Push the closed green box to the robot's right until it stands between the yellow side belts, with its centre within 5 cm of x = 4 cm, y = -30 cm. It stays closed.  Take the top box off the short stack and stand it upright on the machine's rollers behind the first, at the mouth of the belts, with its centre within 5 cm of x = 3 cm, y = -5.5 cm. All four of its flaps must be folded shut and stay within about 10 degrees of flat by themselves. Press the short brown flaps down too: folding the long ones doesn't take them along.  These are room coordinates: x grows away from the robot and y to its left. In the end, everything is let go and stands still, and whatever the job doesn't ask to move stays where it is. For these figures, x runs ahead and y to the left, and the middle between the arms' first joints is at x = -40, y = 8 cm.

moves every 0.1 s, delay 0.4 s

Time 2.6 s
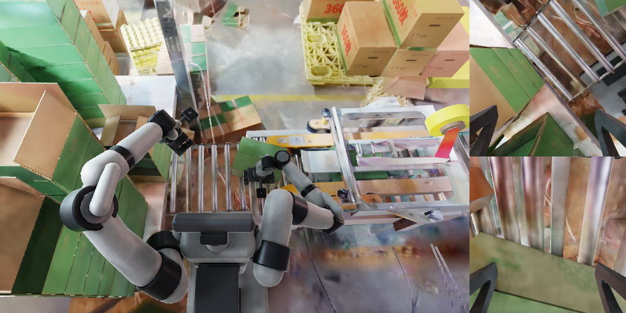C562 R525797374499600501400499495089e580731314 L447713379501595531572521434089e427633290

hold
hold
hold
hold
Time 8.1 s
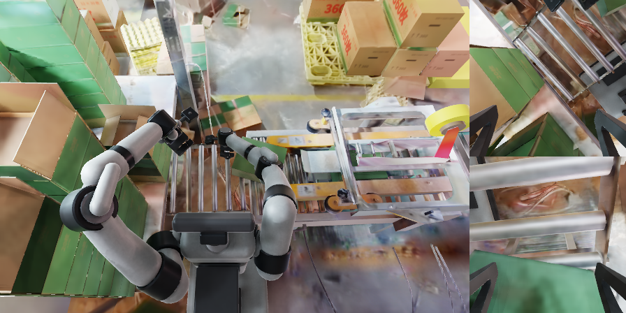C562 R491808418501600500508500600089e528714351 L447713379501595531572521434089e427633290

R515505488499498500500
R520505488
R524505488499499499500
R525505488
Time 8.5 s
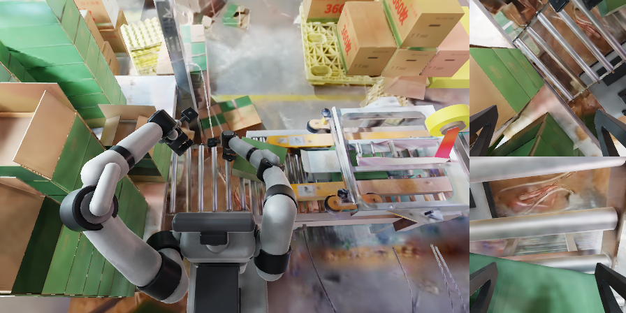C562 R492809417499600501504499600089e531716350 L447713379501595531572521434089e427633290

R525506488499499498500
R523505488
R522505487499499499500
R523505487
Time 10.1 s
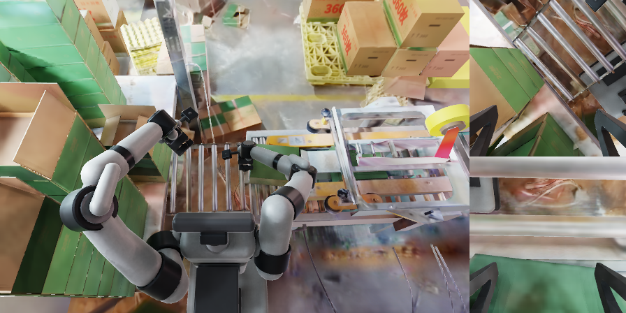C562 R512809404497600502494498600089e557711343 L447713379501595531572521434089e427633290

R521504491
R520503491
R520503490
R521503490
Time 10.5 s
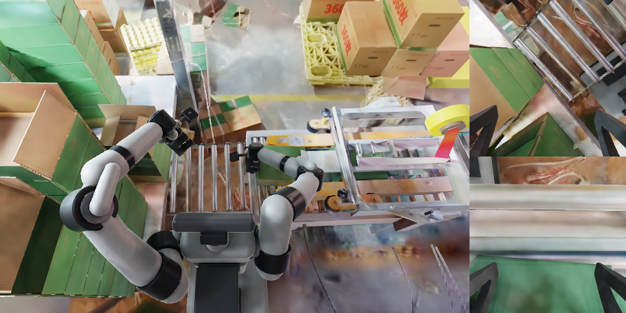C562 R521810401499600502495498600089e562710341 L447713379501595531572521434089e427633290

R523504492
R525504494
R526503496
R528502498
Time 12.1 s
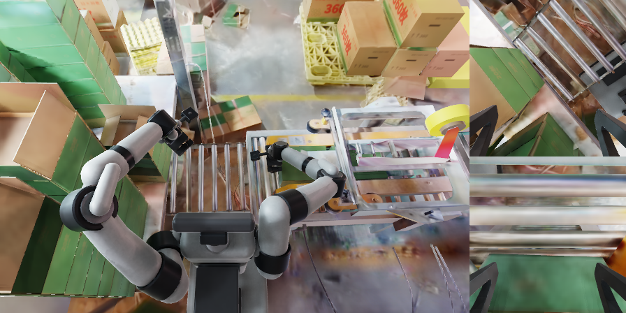C562 R541799400499600502494498600089e574699333 L447713379501595531572521434089e427633290

R500502495
R500502495
R500501496
R499501497
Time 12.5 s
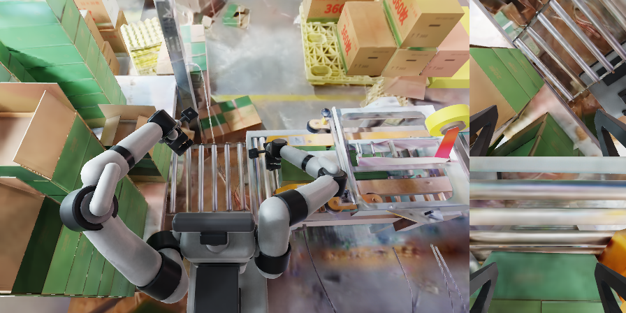C562 R541798400500600502495498600089e574698333 L447713379501595531572521434089e427633290

R499501498
hold
hold
L500499503e500500501
L501495513503502499500e500500505
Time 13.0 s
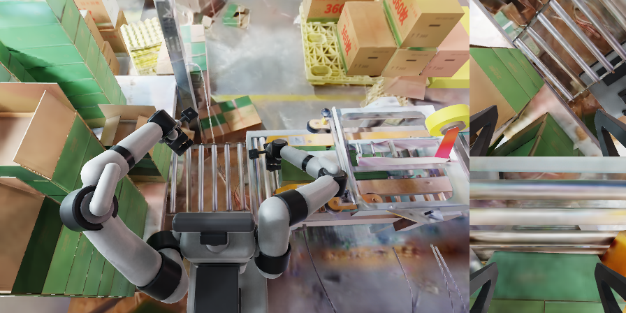C562 R541799399499600501495499600089e574697333 L447713379501595531572521434089e427633291

L501489527506505498500e500501509
L504483539508508497500e500502515
L505479548509510497500e501503520
L504477554509512497500e501504524
L502475558510514499500e501506528
L500475558509515500500e500508530
L497478555508516501500e500511532
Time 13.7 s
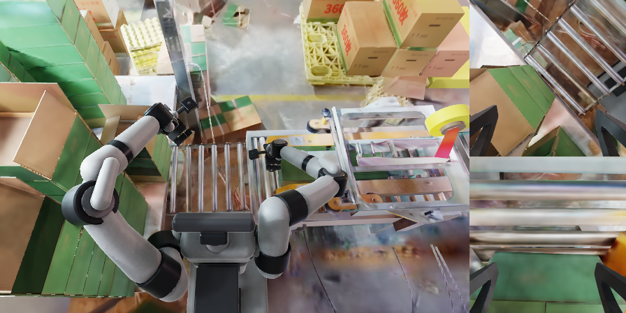C562 R541799399499600501495499600089e574698333 L447705396509590543565527429089e427634297

L491483552506517504500e500513533
L485489546503517507500e500515534
L479496540501517509500e501518534
L471506532498515510500e500520533
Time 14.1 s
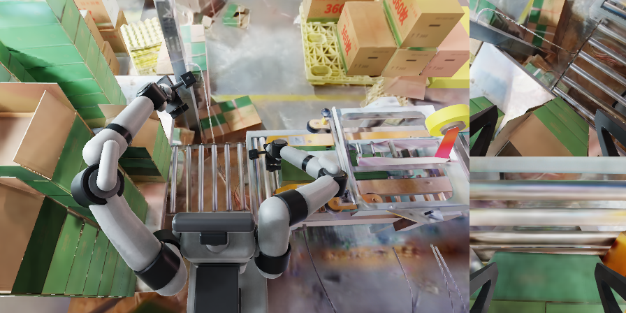C562 R541799399499600501495499600089e574698333 L446694417518584552551537422089e427637307

L462516525494513512500e500522532
L456524516491511514500e501523531
L451532507488509515500e501524528
L449536498486507515500e500524525
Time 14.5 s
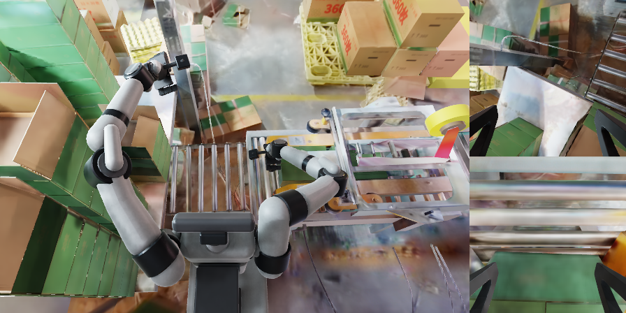C562 R541799399499600501495499600089e574698333 L437690434519584550525545414089e427643319

L447538491484505514500e500524523
L448538484483503513500e501523520
L452537480483502512500e501521517
L459533478484501510500e501519514
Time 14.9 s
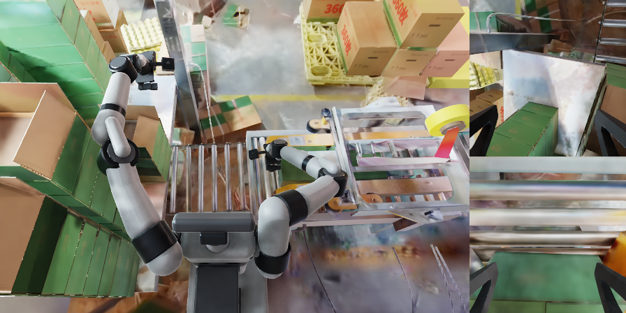C562 R541799399499600501495499600089e574698333 L414702437504595532502532405089e427653331

L468527479486500507500e501516511
L476519483489500506500e501511508
L487511490494500503500e501507505
L496505496497501501500e501503502
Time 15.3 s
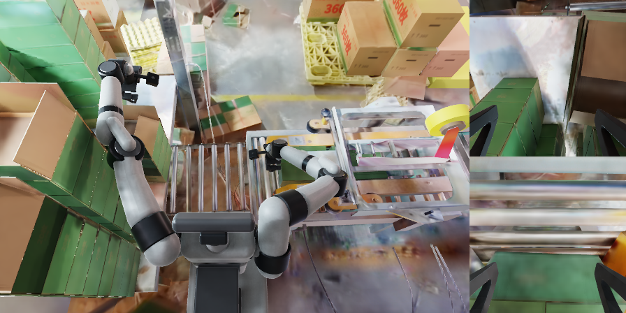C562 R541799399499600501495499600089e574698333 L395715429489599510497510401089e427660337

L500502498
L500501499
hold
L499501498
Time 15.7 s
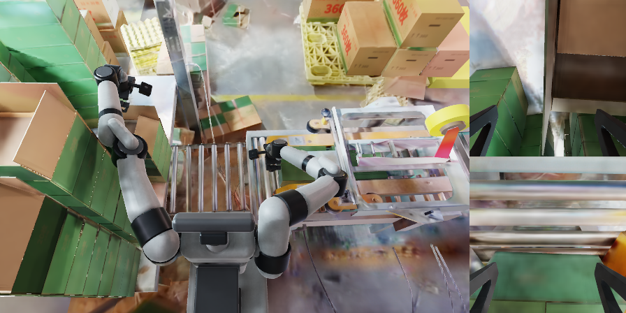C562 R541799399499600501495499600089e574698333 L390718426485599504496503400089e427663339

L499501498
hold
hold
hold
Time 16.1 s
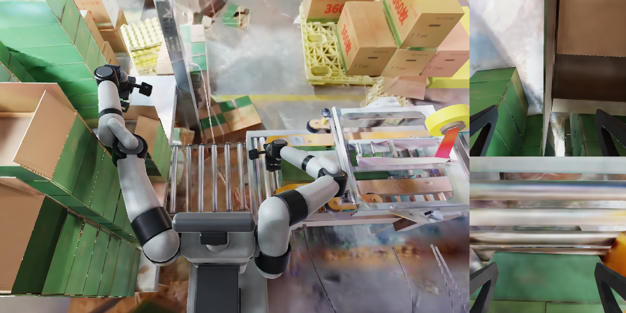C562 R541799399499600501495499600089e574698333 L390718426485599503496503400089e427663339

R494498502e498500501
R479494506502500504500e496500504
R456487513504500510500e492500508
R431477519507500516500e487500512
R414466523508501519500e483498515
R403455523508501521500e480497518
R395448517508501523500e477497519
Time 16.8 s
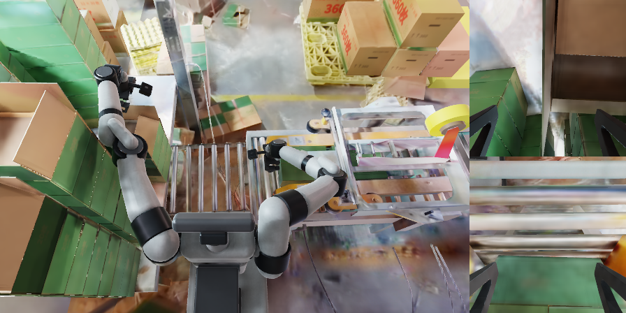C562 R535798398494600501496499600089e572698334 L390718426485599503496502400089e427663339

R391441507506501524500e475496519
R391436498504500523500e472495518
R395431490502500522500e471493518
R402430480500499521500e470492516
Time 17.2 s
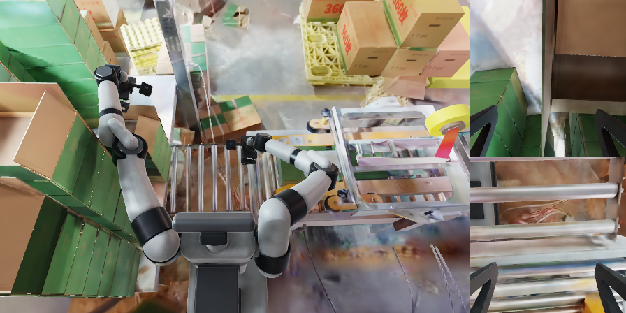C562 R498783405465593510502490599089e565697340 L390718426485599503496502400089e427663339

R411432472498499519500e471491514
R423437468497499517500e472491512
R434442465497498514500e474492510
R447450466497498511500e477492508
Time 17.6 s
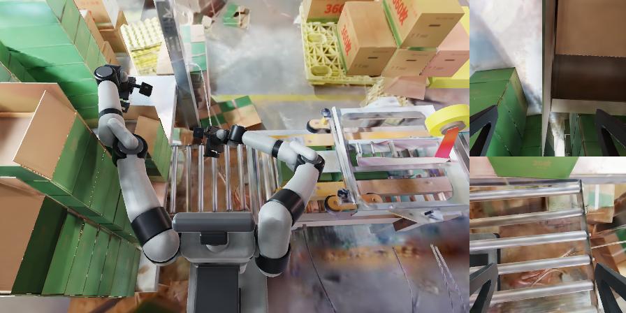C562 R452755398435575510507492599089e554695347 L390718426485599503496502400089e427663339

R458458470497498508500e480493506
R471469477498498506500e485494504
R483480487499499504500e491496502
R492491495e496498501
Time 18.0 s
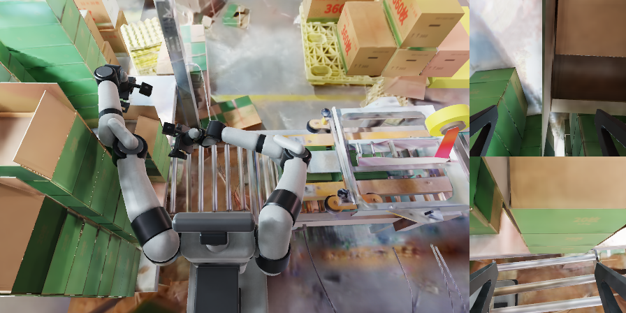C562 R429735385423563505506499600089e545693350 L390718426485599503496502400089e427663339

R497495502
R498495503
R499496503
R498496503
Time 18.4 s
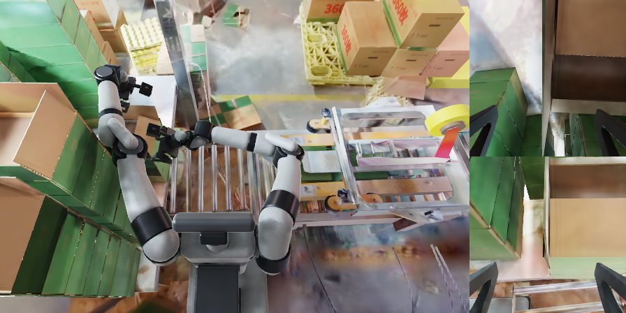C562 R422728378419559501504503600089e541692352 L390718426485599503496502400089e427663339

R498496503
R499496502
R499497501
hold
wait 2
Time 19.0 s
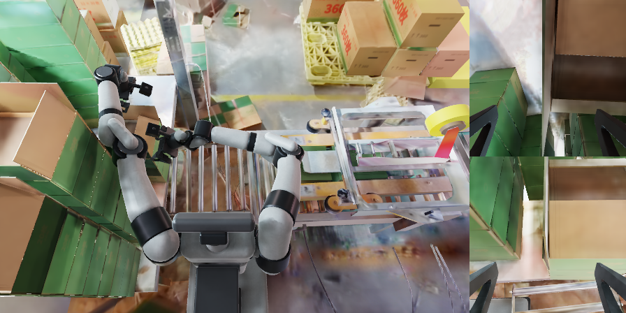C562 R421727378419559502504502600089e541692352 L390718426485599503496502400089e427663339

R491502500500500500492 L498507500500499500491
R483505500500500500492 L496514500500499500491
R472509499500499499476 L494524500500500500476
R466511500501499499481 L491528500501499500481
R470510497500499500492 L492524500501498500491
R476509496500499500493 L494519501501499499492
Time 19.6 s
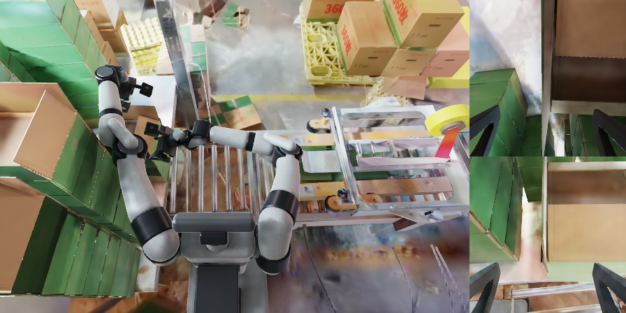C562 R416727379419558502504502600075e535692353 L390722426485599502495501400075e427665340

R479509499500500500492 L495516502502499499491
R488507500500500500460 L495509502502499500460
R495503498500500500460 L497502501502499500460
R500503501500500500463 L498499502502499500465
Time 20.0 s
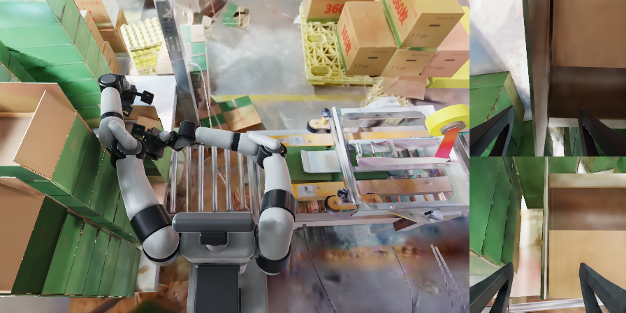C562 R406729379419559502503501600057e527693353 L388731425485599501495500400056e425667340

R501504502499500500484 L498498502502499500485
R501504501 L498497502
R501503502 L498497502
R501503502 L498497502
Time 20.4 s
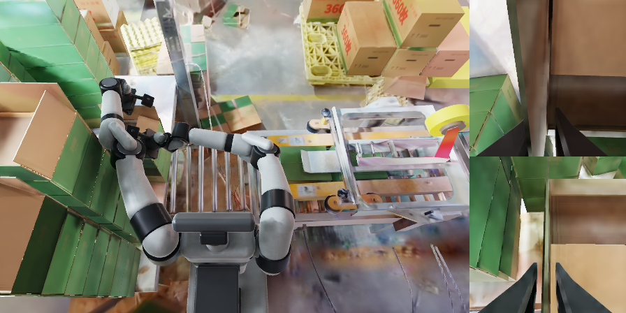C562 R403730379419559502503501600002e523694353 L388734425485599501495500400002e424669340

R503495502501501500499 L501489502
R505487503 L503480502502500500499
R506482501502500499499 L505473502
R506476501 L504468502503499501499
R502480499 L500477501503499501499
R499487498 L496486500
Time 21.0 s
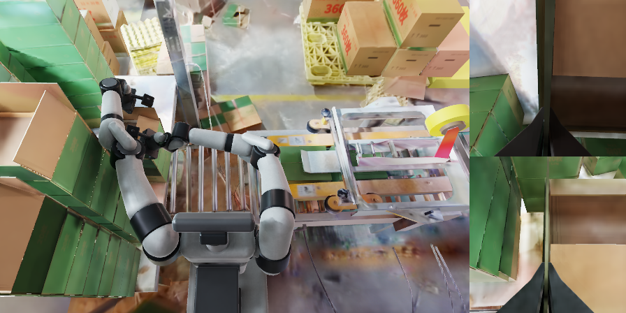C562 R404730379420560502504501600002e524693353 L389732425486599502495502400002e424667340

R498492497 L495494499
R497492497 L496495499
R497492497 L495495499
R498492498 L495495499
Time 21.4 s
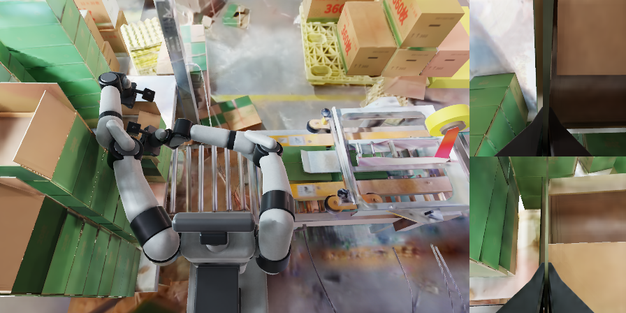C562 R406727380421561503504500600002e525691353 L391726426487599504495504400002e424665338

R498494499 L496495500
R498497499 L497496500
L497496500
L498497500
